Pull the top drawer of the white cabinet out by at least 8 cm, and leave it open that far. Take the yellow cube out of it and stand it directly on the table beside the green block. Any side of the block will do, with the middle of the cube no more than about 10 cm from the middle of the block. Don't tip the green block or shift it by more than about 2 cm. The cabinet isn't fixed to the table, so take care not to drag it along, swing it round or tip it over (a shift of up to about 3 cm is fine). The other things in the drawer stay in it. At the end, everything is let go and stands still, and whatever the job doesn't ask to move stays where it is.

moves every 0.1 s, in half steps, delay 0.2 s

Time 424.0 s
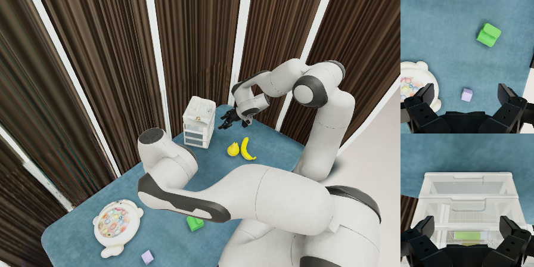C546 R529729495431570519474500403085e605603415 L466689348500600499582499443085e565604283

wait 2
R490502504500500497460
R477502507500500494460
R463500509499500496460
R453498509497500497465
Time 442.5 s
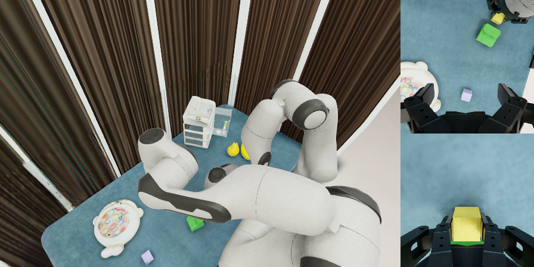C546 R511759361493600497546500411030e582611394 L466689348500600499582499443085e565605283

R502500499502500499524
R504486502502500499512
R507474505
R508450506
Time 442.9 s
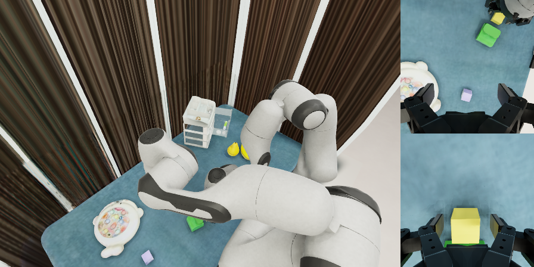C546 R511759361494600496546499411061e582611395 L466689348500600499582499443085e565605283

R508428512
R506398516
R507374520507500502500
R510372521508500501500
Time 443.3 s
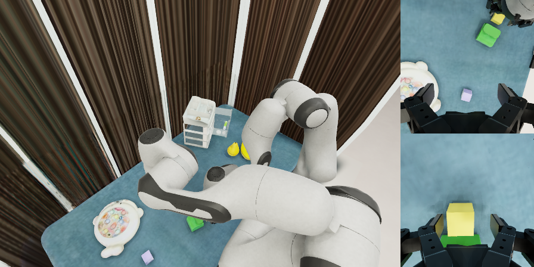C546 R510754359495600493546496411061e586609394 L466689348500600499582499443085e565605283

R513380521510500502500
R516408521510500502500
R517434520508500501500
R514466519506500500500
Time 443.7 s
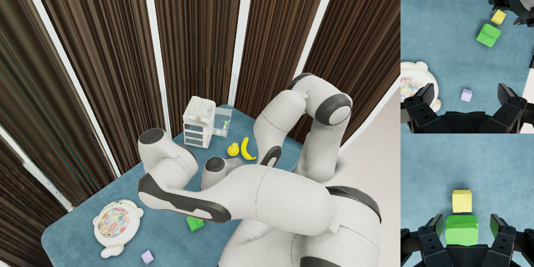C546 R509738359494600494546497411061e597603392 L466689348500600499582499443085e565605283

R513486521
R511494519
R513496518
R514496517
